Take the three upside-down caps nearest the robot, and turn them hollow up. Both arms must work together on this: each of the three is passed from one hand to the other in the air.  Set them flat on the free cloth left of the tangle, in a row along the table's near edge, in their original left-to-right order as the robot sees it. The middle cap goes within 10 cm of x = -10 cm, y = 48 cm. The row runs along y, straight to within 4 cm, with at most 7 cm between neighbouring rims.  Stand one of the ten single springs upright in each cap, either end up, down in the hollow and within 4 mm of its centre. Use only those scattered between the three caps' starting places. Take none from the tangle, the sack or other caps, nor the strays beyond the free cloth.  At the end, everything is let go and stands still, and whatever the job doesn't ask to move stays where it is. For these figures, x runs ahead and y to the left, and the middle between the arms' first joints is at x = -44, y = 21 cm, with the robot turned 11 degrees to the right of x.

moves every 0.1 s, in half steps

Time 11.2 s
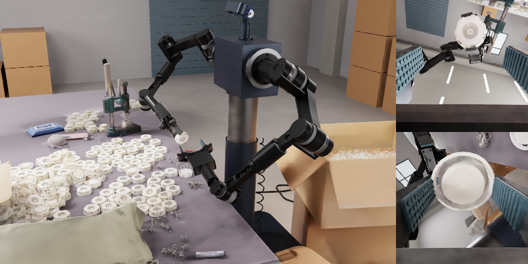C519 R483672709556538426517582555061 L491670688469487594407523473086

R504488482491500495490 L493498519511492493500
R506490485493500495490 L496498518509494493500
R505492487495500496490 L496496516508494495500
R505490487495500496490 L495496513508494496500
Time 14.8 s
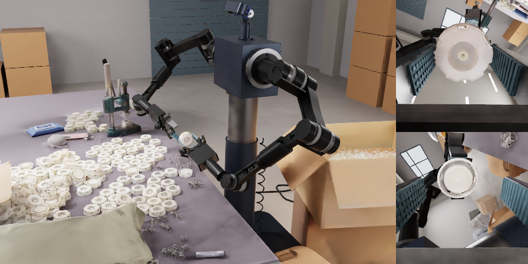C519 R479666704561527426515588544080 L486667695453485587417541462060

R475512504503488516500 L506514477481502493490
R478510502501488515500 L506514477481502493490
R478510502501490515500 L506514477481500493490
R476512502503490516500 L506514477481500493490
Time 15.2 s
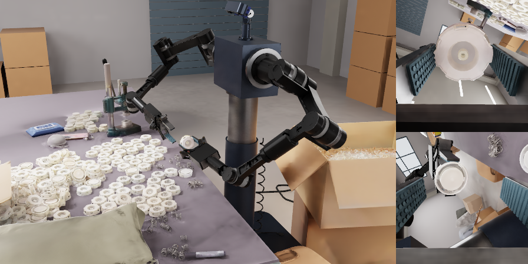C519 R473669705564536431501589547080 L487670691453500588419540457060

R478512502503488516500 L506514477483502494490
R478512501503488516500 L505516476483502494490
R478512501503488516500 L505516476481502493490
R478512501501490515500 L506514479481502493490
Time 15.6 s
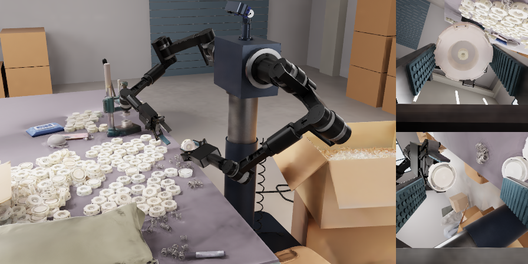C519 R468672705564545438486587548080 L489673686455514588421539453060

R478512501501490515500 L506514479483502494490
R478514501503488516500 L505516476483502494490
R477514500503488516500 L506516479481500493490
R478512501501488515500 L506514479481500493490
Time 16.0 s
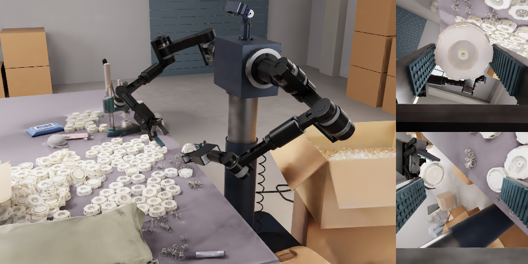C519 R463675706564553444472584547080 L490677682457528586422537449060

R478514501503488516500 L505516476481502493490
R477514498503490514500 L504516478483502494490
R479512499501490515500 L503514480482502496490
R479514499503488516500 L506516479481502495490
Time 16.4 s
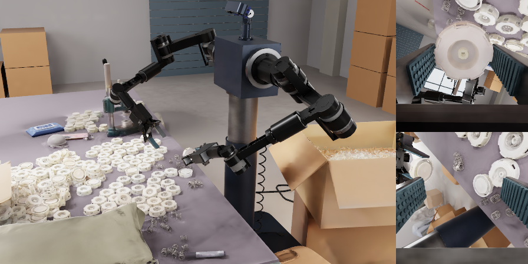C519 R459679706562561450459579546080 L491680678460541582424534445060

R479514499503490516500 L506514479483502494490
R479514499501490515500 L504514478483502494490
R477516500503488516500 L504516478481502493490
R479514499503488516500 L504516478481502493490
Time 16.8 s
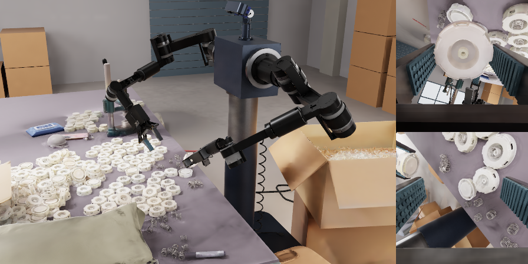C519 R454682706558569457446572543080 L492683673464554576425532442060

R482514498501488515500 L504516478481504495490
R479516499503490516500 L504516478481504495490
R479514499503490514500 L503514480483502494490
R479514499503488514500 L505516481483502494490
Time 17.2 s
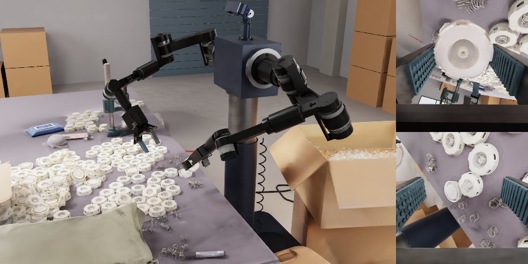C519 R449685706553576463434564539080 L493687668468566568426528439060

R479516499503488516500 L506516479481502493490
R481514499501490515500 L503516480483502494490
R479514499501490515500 L503516480483504494490
R477516498503488516500 L504516478481504493490
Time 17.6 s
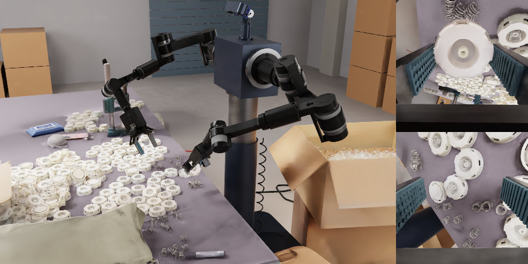C519 R444689706546583468424556534080 L494690664473576560426524437060

R480516497503488516500 L503516480482502496490
R482516498503490516500 L503516480483502494490
R479516499503490516500 L504518478481502493490
R479516499501488513500 L502516482481502493490
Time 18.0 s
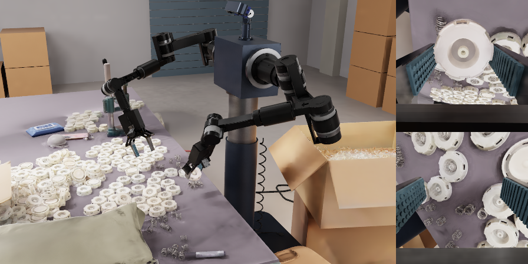C519 R440692706538588473416545528080 L495694660478584549427519435060

R479516499503488514500 L502516482483502494490
R482518498503490516500 L505516481483504494490
R482516498501490515500 L505516481483504494490
R482516498503488516500 L502518482481502493490
